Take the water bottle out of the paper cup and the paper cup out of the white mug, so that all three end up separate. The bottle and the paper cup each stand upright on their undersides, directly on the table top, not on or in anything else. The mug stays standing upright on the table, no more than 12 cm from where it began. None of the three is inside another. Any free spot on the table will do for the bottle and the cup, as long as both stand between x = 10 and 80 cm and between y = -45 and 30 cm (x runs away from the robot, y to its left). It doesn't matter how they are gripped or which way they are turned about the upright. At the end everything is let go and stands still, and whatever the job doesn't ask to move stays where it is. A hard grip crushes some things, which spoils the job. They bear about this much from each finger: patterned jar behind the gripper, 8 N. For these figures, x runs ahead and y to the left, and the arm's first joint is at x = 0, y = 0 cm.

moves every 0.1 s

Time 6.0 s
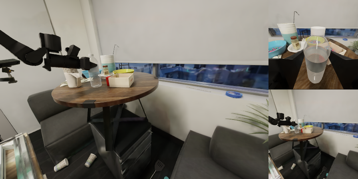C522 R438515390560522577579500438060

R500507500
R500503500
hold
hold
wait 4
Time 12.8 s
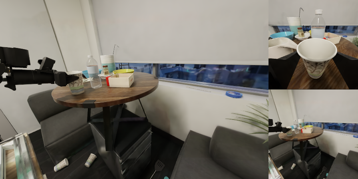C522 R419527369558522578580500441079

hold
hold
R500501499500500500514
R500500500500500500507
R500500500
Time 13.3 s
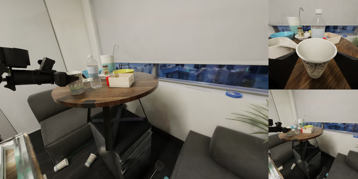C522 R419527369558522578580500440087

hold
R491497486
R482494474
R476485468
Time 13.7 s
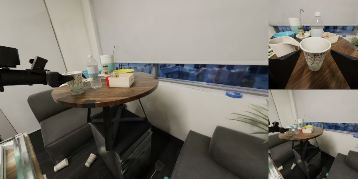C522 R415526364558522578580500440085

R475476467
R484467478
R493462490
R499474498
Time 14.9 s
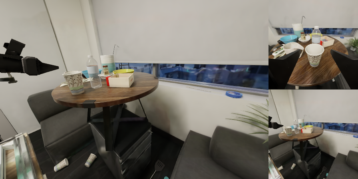C522 R409511355558522578580500440085

hold
hold
hold
hold
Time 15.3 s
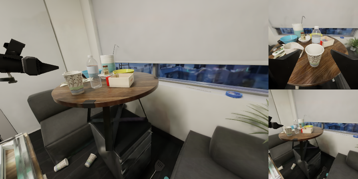C522 R409511355558522578580500440085

hold
hold
hold
hold
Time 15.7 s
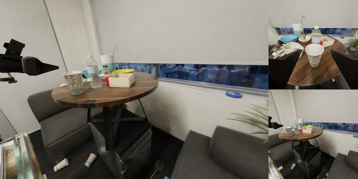C522 R409511355558522578580500440085

done
